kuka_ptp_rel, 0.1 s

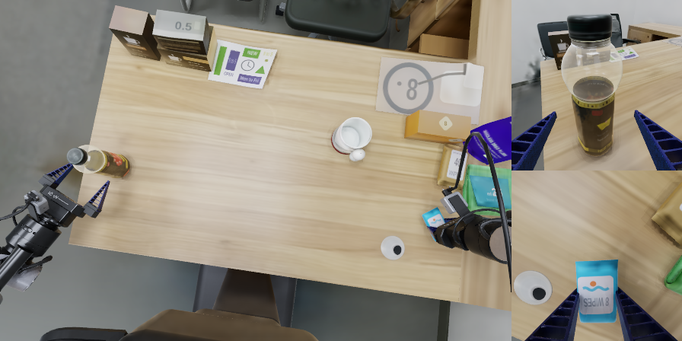R joints -19 -91 39 -84 -100 53 -128, 295 -519 63, 15 10 -98, 55 -84 0, 46. L joints 32 68 -11 -82 21 -51 57, 292 445 129, 89 -40 -21, -41 -91 0, 102. Camera 282 1 908, 10 1 -99, 15 -99 0

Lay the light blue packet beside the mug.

R: PTP_REL {A1 -5.11, A2 4.00, A3 1.14, A4 1.22, A5 4.08, A6 2.96, A7 7.28}
R: GRIP(34.9)
L: PTP_REL {A1 1.74, A2 0.13, A3 0.47, A4 0.75, A5 0.13, A6 -2.09, A7 0.09}
L: GRIP(103.2)
